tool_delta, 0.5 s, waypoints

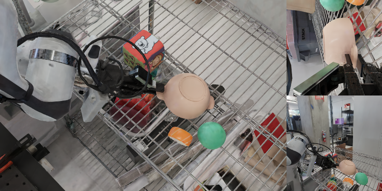R 36 792 430, 92 39 -3, -39 92 2, 16. Camera 837, 0 89 46, 100 0 0

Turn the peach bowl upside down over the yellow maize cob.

R502512503472500499505
